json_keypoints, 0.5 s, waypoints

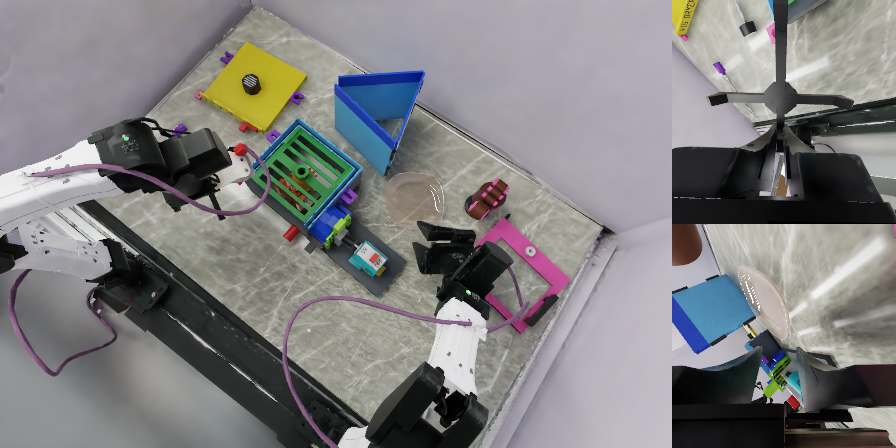R 463 -204 64, 54 51 -67, -58 -35 -74, 55. L 227 233 194, 18 17 -97, -50 -83 -24, 11. Camera 201 -149 883, 20 15 -97, 58 -81 0
{"right": {"points": [398.3, -264.8, 144.4, 485.1, -190.5, 92.0, 441.5, -216.6, 36.7]}, "left": {"points": [205.1, 212.3, 309.8, 219.1, 220.2, 189.9, 234.5, 245.8, 197.3]}}

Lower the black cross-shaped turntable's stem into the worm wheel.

{"right": {"points": [398.6, -264.9, 144.7, 485.5, -190.4, 92.5, 441.7, -216.7, 36.8]}, "left": {"points": [267.5, 185.0, 307.6, 296.3, 162.8, 192.9, 307.8, 179.0, 194.3]}}
